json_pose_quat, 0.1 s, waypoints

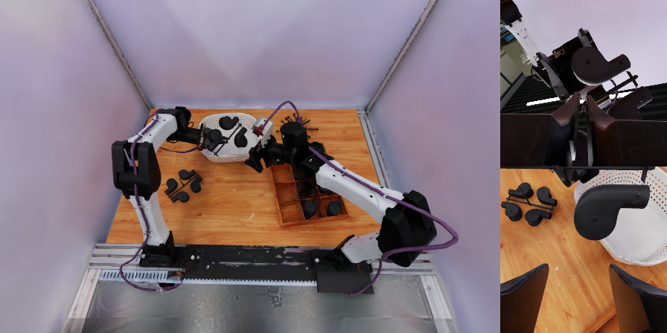R 313 13 222, 43 82 -37, 88 -47 0, 67. L 355 109 244, -7 -97 -21, 90 -15 40, 4. Camera -110 -2 853, 51 3 -86, 2 -100 -2
{"right": {"position": [0.313, 0.013, 0.222], "rotation": [0.291, -0.708, -0.426, -0.482], "gripper": 0.067}, "left": {"position": [0.355, 0.109, 0.244], "rotation": [0.515, 0.670, 0.397, -0.359], "gripper": 0.004}}

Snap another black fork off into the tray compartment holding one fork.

{"right": {"position": [0.339, 0.033, 0.240], "rotation": [0.282, -0.707, -0.403, -0.508], "gripper": 0.068}, "left": {"rotation": [0.516, 0.672, 0.392, -0.359], "gripper": 0.000}}
